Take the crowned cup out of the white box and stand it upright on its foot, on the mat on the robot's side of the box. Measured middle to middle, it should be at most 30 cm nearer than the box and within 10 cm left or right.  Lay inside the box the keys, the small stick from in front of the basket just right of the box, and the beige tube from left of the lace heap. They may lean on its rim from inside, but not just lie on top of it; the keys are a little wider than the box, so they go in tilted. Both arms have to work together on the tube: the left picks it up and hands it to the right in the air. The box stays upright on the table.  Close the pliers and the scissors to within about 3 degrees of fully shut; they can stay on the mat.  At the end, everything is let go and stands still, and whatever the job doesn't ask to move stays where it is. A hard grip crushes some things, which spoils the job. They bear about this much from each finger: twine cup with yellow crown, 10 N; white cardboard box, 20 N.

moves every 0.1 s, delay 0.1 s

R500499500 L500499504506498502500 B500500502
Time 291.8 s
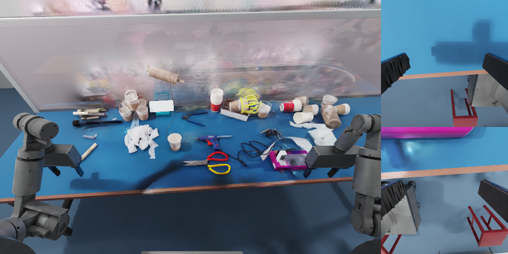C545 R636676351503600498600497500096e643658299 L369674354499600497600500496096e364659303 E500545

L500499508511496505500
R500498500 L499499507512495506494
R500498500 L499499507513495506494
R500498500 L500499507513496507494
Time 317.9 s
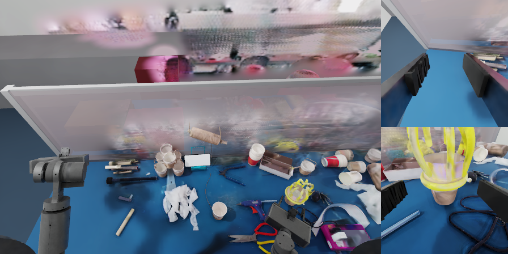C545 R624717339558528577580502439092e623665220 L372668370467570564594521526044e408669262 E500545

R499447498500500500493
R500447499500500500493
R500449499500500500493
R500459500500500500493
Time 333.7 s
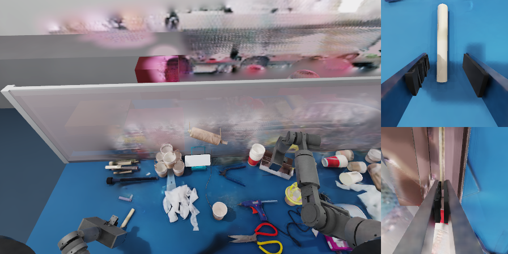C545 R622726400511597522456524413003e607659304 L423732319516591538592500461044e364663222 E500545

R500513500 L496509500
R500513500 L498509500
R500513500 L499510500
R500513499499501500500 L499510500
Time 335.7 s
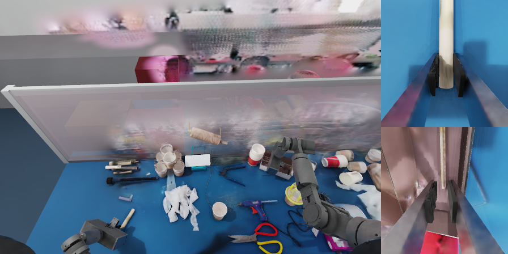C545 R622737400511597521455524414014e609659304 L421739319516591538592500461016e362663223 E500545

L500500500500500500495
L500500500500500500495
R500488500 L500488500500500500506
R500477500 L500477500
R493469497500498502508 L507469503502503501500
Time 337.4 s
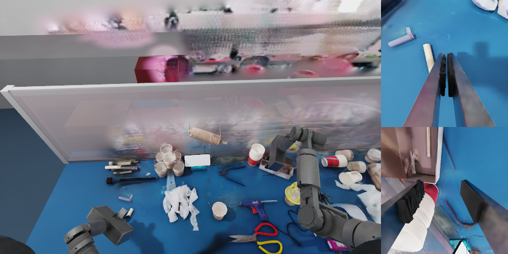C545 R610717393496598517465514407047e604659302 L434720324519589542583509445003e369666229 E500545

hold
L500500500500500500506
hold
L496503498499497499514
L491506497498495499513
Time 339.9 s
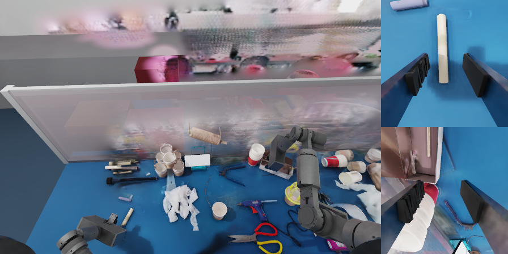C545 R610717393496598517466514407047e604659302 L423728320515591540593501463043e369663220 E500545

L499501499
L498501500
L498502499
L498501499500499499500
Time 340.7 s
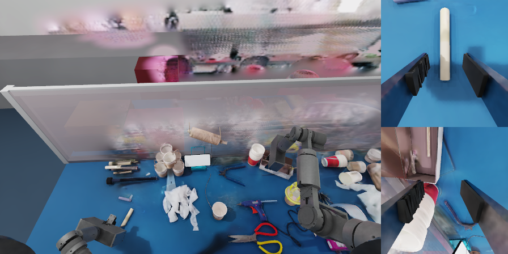C545 R610717393496598517466514407047e604659302 L421729319514591539594500466043e370663218 E500545

hold
hold
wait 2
L500503500
L500507500
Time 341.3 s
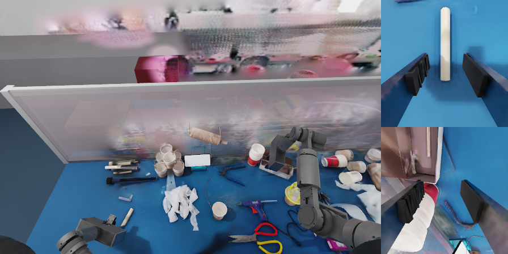C545 R610717393496598517466514407047e604659302 L421730319514591539594500467043e370663218 E500545

L499508500
L499507500
L500506500
L500505500
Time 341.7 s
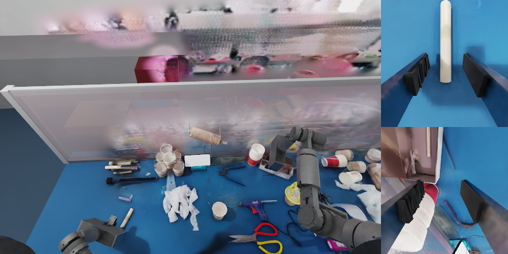C545 R610717393496598517466514407047e604659302 L421733319514591539594500467043e369663218 E500545

L500505500
L500503500
L499503500
L499503500
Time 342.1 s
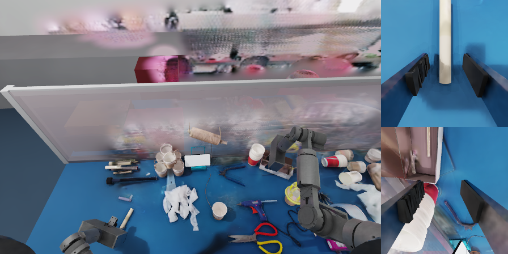C545 R610717393496598517466514407047e604659302 L421735319514591539594500467043e369663218 E500545

L500503500
L500503500
L500503500
L500502500
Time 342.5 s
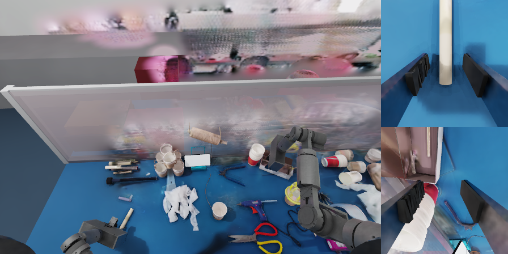C545 R610717393496598517466514407047e604659302 L421736319514591539594500467043e369663219 E500545

L500502501
L500502501
L500502500
L499502500
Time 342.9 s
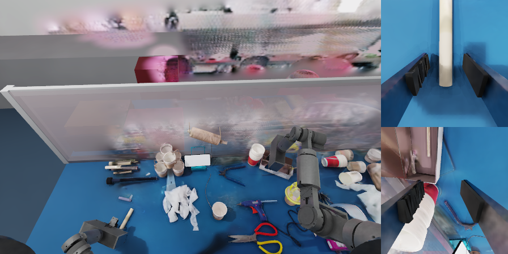C545 R610717393496598517466514407047e604659302 L421738319514591539594500467043e369663219 E500545

L499502500
L500502500
L500502500
L500502500
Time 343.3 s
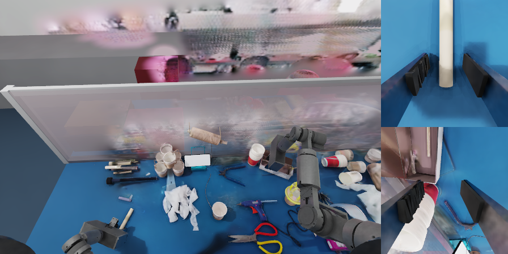C545 R610717393496598517466514407047e604659302 L421739319514591539594500467043e369663219 E500545

L500502500
hold
L500500500500500500495
L500500500500500500495
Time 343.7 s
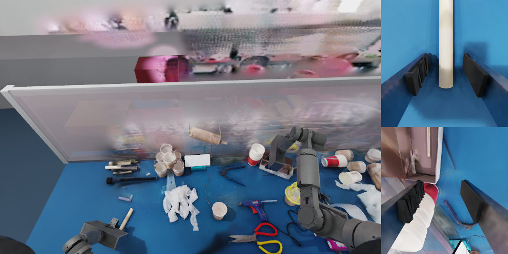C545 R610717393496598517466514407047e604659302 L421739319514591539594500467043e369663219 E500545

L500500500500500500490
L500500500500500500490
L500500501500500500490
L500500500500500500490
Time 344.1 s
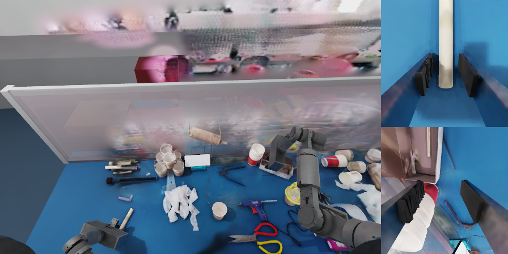C545 R610717393496598517466514407047e604659302 L421739319514591539594500467030e369663219 E500545

L500500500500500500490
L500500500500500500490
L500499500500500500490
L500499500500500500492
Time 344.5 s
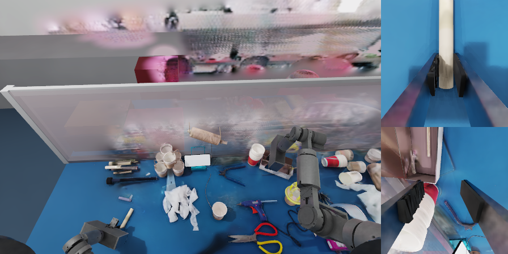C545 R610717393496598517466514407047e604659302 L421740319514591539594500467017e369663219 E500545

L500500500500500500493
L500500500500500500495
L500499500500500500495
L500499500500500500505
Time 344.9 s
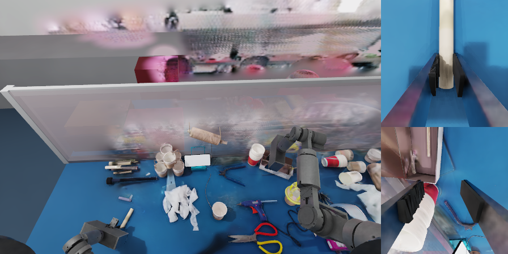C545 R610717393496598517466514407047e604659302 L421739319514591539594500467016e369663219 E500545

hold
hold
hold
R500488500 L500489500
R500477500 L500477500
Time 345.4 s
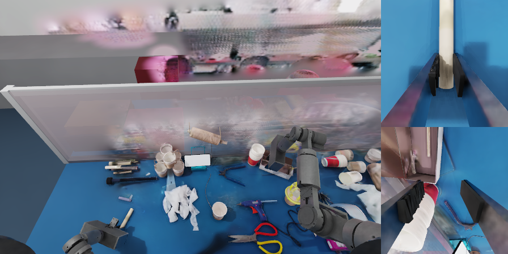C545 R610717393496598517466514407047e604659302 L421739319514591539594500467016e369663219 E500545

R500469501 L508469503502503500500
R500464501 L515464506503505501500
R500468501 L523468509504509503500
R499474501 L531474512505512503500
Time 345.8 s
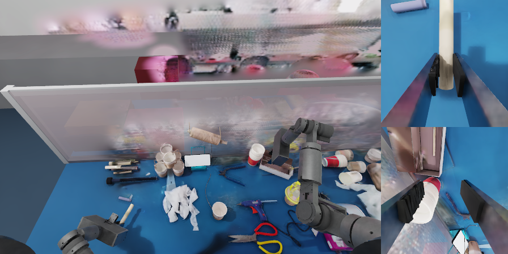C545 R610703393496599516465514407047e602656306 L425726320514590541592503461016e371663220 E500545

R499476501 L532476514506512503500
R500476501 L532476514506512503500
R500481501 L526481510504510502500
R500486501 L520485508503507502500
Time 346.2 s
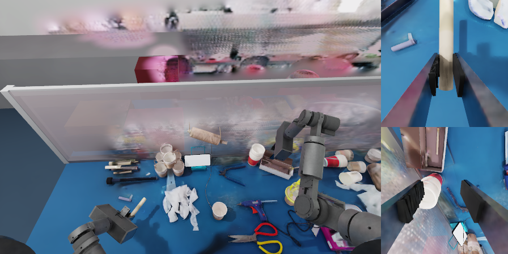C545 R610693393496599517465514407047e602654309 L438716325518588545584511446016e376667227 E500545

R500492501 L510492505502504501500e509501503
R501498501 L503497502e505499498
R501500500
hold
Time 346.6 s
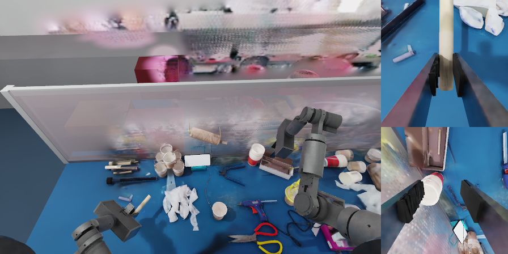C545 R610690393496598517465514407047e600654309 L442713327519587546581513442016e379667230 E500545

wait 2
R459510482499495503500e488507482
R370526432496484512500e463520439
R398520443496487509500e471515451
R386513417494486513500e469511440
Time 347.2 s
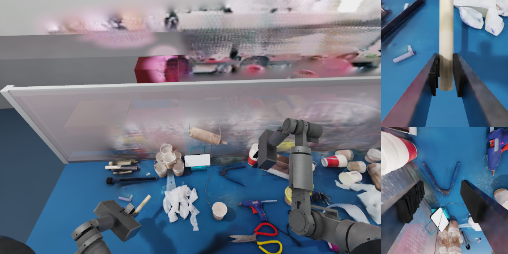C545 R581696379485598513476509403047e593658297 L442713327519587546581513442016e379667230 E500545

R413507436496490511500e477507454
R435502443496492508500e483503463
R462499467497496505500e490501479
R489500488
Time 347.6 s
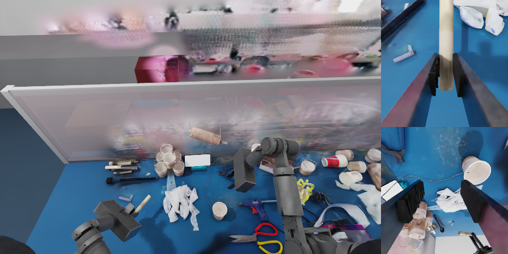C545 R548699354470595504489501401047e585660280 L442713327519587546581513442016e379667230 E500545

hold
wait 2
L512499504501503500500e504502506
L544495514504513500500e513507525
L580489525509525500500e523511549
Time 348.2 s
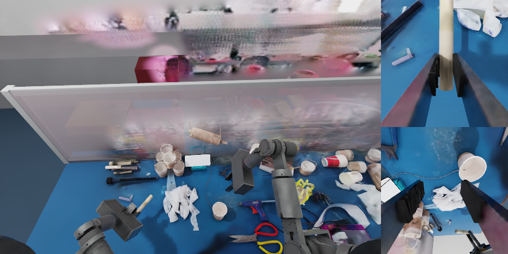C545 R546699353469595503490500401047e584660279 L447713328521586546577514438016e381668234 E500545

L602482532513534502500e531509569
L609478535517538506500e537503583
L604475538520538509500e539494588
L587475538520535512500e537485585
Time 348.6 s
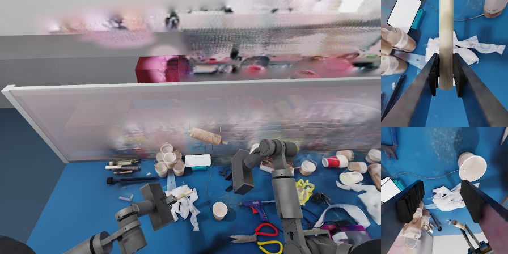C545 R546699353469595503490500401047e584660279 L490706341541579547535533413016e393670262 E500545

L567478538519529513500e532479575
L545482533516522511500e523479557
L524489522510512507500e513486533
L508495510504504502500e505494513
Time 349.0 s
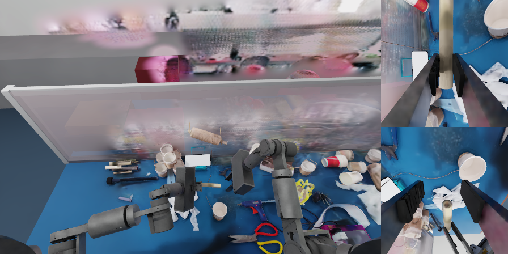C545 R547699352469595503489500401047e584660279 L515699354547574548494557418016e405664289 E500545

L502498502
hold
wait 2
R491493501 L508493500
R483486502 L516487499
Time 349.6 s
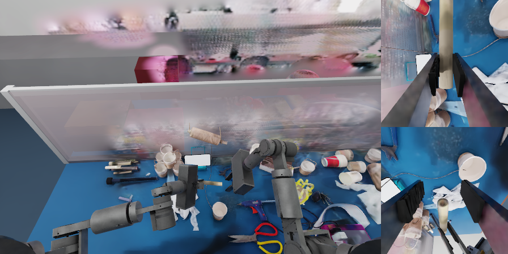C545 R546698353469595503489500401047e584660279 L517697355547574549491559420016e407662292 E500545

R481484503501499500500 L518485499
R482485502e497496510 L517485499
R490491501500499500495e502499508 L510491499
R499498501500500500495 L503497500
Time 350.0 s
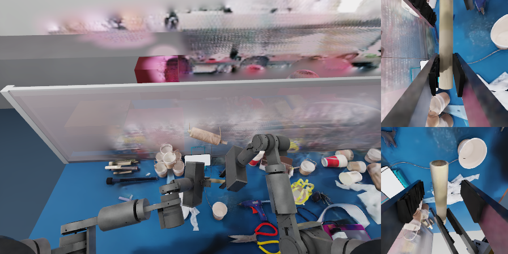C545 R539693353469595503490500400046e581658282 L524692355547574549491559420016e413660293 E500545

R500500500500500500490
R500500500500500500490
R500499500500500500490
R500499500500500500490
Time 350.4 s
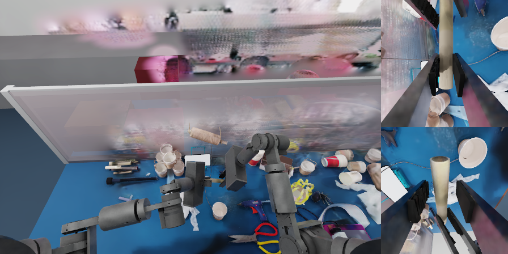C545 R539692353469595503490500400033e581658283 L524692355547574549491559420016e414659294 E500545

R500500501500500500490
R500500500500500500490
R500499500500500500490
R500500500500500500490
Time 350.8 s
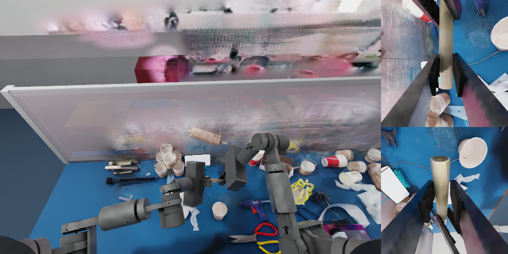C545 R539692354469595503490500401018e581658283 L524692355547574549491559420016e414659294 E500545

R500500500500500500491
R500500500500500500492
R500500500500500500495
R500500500500499500495
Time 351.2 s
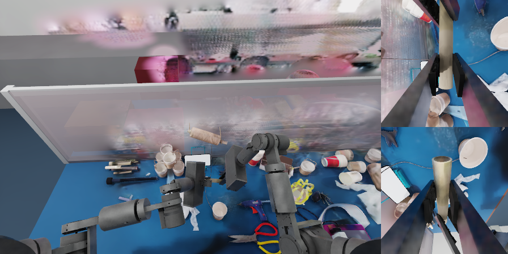C545 R539692354469595503490500401016e581658283 L524692355547574549491559419015e414659294 E500545

R500500500500499500505 L500500500500500499540
R500499500 L500500500500500499540
L499500500500500500530
L500499500500500500513
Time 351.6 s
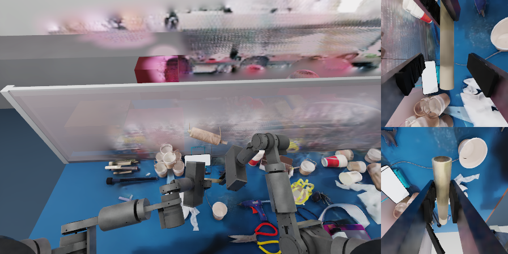C545 R539692353469595503491500400016e581658283 L524692355548573549492559419060e414660293 E500545

hold
hold
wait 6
L483505504500496500500e490505496
L441516515498487500500e464516487
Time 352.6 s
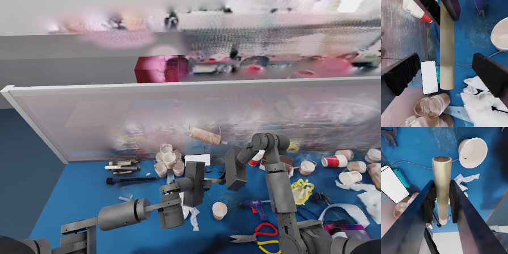C545 R539692354469595503491500400016e581658283 L523692355547573549493559419068e411661292 E500545

L393525524498478500500e436524476
L366524524499473500500e421523468
L371515518501475501500e425515468
L412505510502484501500e450506478
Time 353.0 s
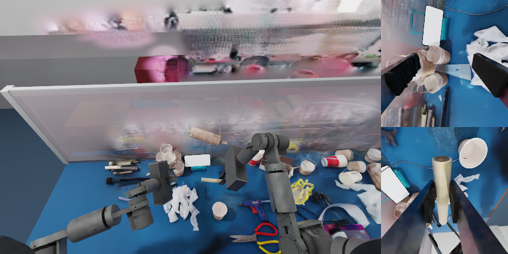C545 R539692354469595503491500400016e581658283 L484699364532574559516557420068e390668284 E500545

L465502502501494501500e479502491
L494501500
hold
hold
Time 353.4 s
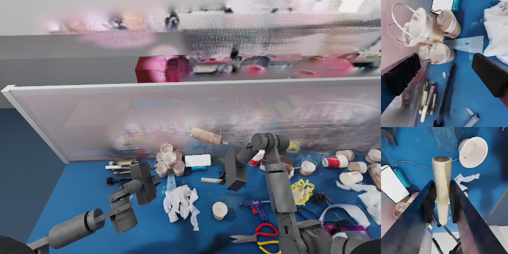C545 R539692354469595503491500400016e581658283 L462701367522573565526559424068e378670279 E500545

hold
R510493504501504500500
R520485509502507499500
R530478514503510499500
R536473517504512499500
R539472517505512499500e516503516
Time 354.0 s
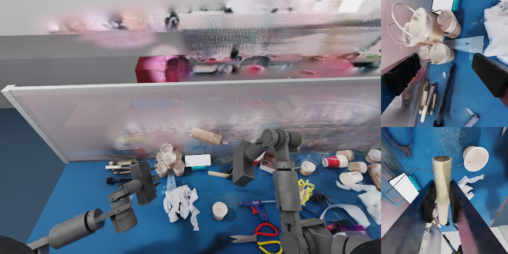C545 R548685358471595510479504402016e583658285 L463701367522573565526559424068e378670279 E500545

R539472518505512499500e518502518
R540472518505512498500
R538472518504512499500
R530478515503510499500
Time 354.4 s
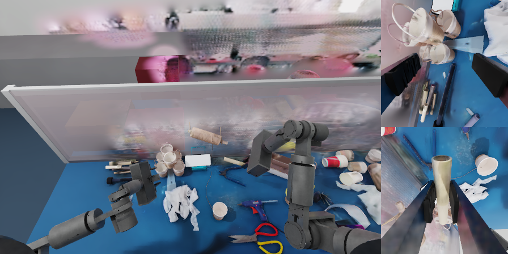C545 R565673365476595521463511408016e589658292 L463701367522573565526559424068e378670279 E500545

R523483511503508499500
R512491505502504500500
R503497502
hold
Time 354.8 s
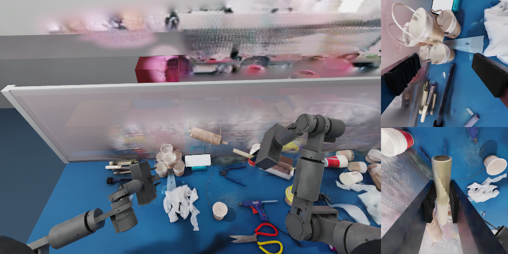C545 R573667368479594526455514412016e591657297 L463701367522573565526559424068e378670279 E500545

hold
R503500503e500499501
R511501511500502500500e500497505
R521502521501504500500e500495509
R531503530501505500500e501493513
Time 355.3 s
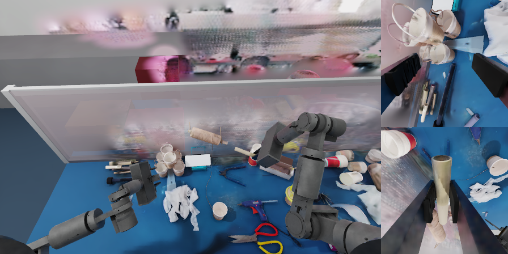C545 R576668372479594527453515413016e591656299 L463701367522573565526559424068e378670279 E500545

R542506536501507500500e501490517
R551510539501508500500e501489519
R558514537500507499500e502487521
R563519534499507499500e503485524
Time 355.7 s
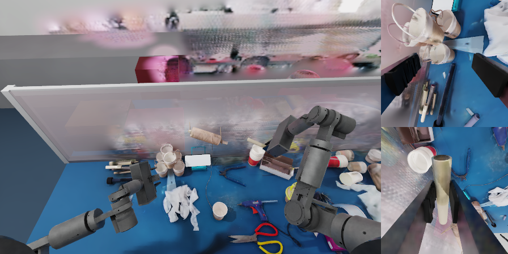C545 R596672387483594530445516418016e591652306 L463701367522573565526559424068e378670279 E500545

R564525528498506500500e504483524
R563531521497505500500e505482525
R559536514496503500500e506482525
R551539508495501501500e507481525
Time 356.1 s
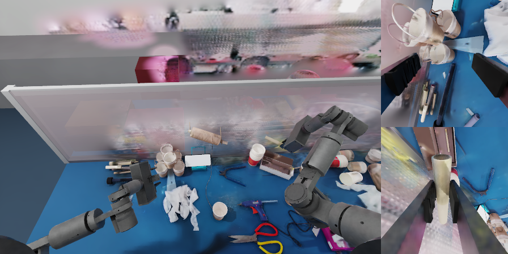C545 R624684398487595528439515422016e593645316 L463701367522573565526559424068e378670279 E500545

R542542503495499502500e507481524
R531544498496497503500e507481522
R520543495496496504500e507483519
R510540495496495504500e508484518
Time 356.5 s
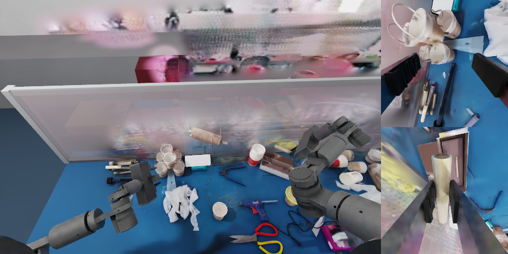C545 R640700399484596522441509420016e596639325 L463701367522573565526559424068e378670279 E500545

R502536496497493504500e508485516
R496531496499493504500e507486514
R492526497499494504500e506488511
R490520499499494504500e506491509
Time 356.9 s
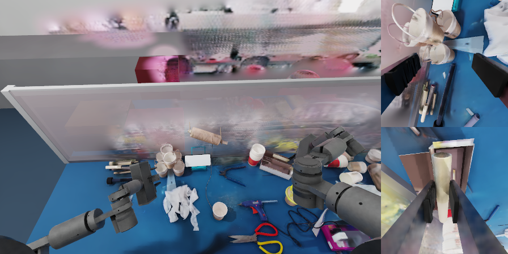C545 R642718396477596516449502414016e599632332 L463701367522573565526559424068e378670279 E500545

R492513500500495503500e505493507
R495507500500498502500e502496504
R498502500e500498501
hold
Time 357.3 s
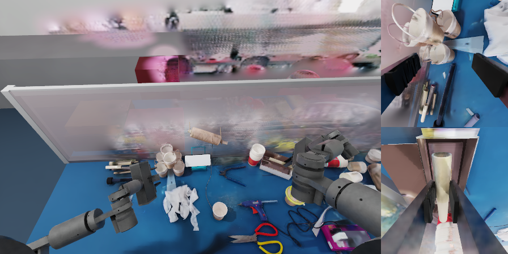C545 R639723396472595514454500411016e601630334 L463701367522573565526559424068e378670279 E500545

hold
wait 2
R499506501501499500500
R498512501
R498513500501499501500
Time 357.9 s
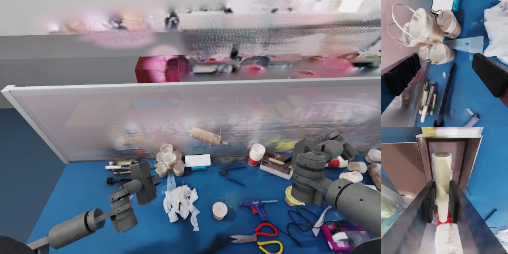C545 R639725397472595514455500411016e602630334 L463701367522573565526559424068e378670279 E500545

R498513501
R499512501
R499512500e508510494
R499514500e509511493
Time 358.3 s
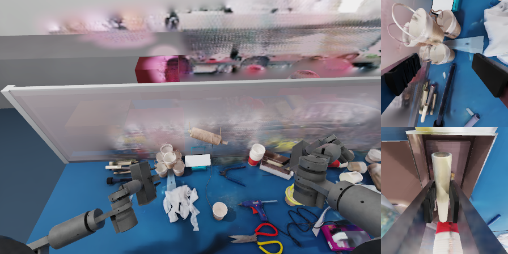C545 R638731397471595515456501410016e604633333 L463701367522573565526559424068e378670279 E500545

R501515499500500501500
R500513499
R501508499
R500503500500500500514
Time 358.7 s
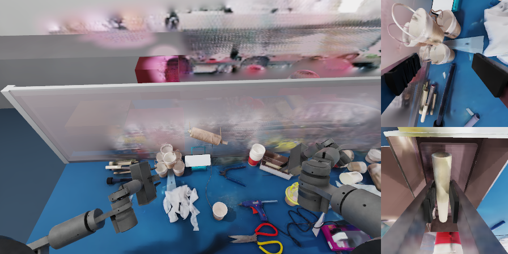C545 R638736397470594515456501410016e607636331 L463701367522573565526559424068e378670279 E500545

R500500500500500500511
hold
hold
hold
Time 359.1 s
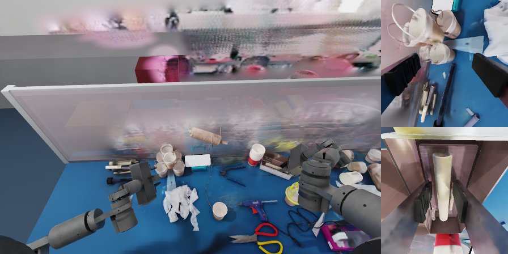C545 R638737397470594515456501410027e607636331 L463701367522573565526559424068e378670279 E500545

hold
R500485500
R500470500
R508463489500494501509
R517460478500488502509
R525464471500485502515
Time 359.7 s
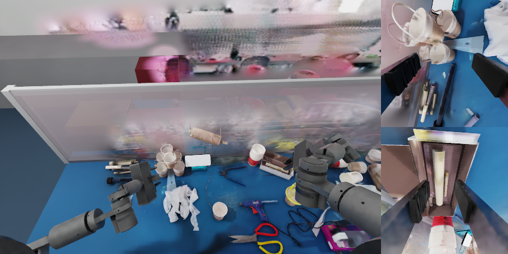C545 R640724393468594513462499408034e605633332 L463701367522573565526559424068e378670279 E500545

R528469467500483502513
R524476472500486501510e516508497
R519481479500490501507e514508496
R510491489500495501500
